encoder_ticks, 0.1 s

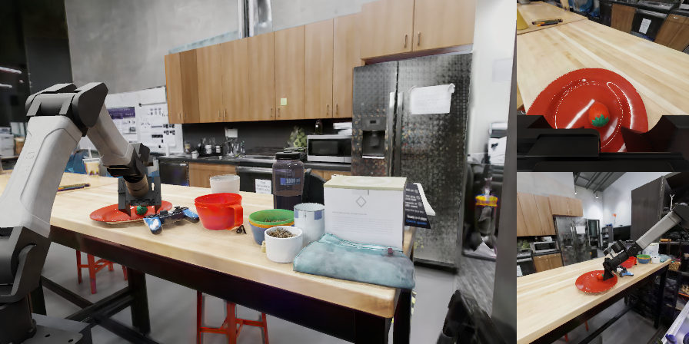R joints 16 129 86 7 -13 -9, 542 193 21, 69 44 -57, 53 -85 -1, 74. Camera -252 -437 279, 95 28 -15, 28 -96 -4
2235,3510,3022,2129,1899,1945,74

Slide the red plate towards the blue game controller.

2212,3502,2988,2116,1893,1935,74
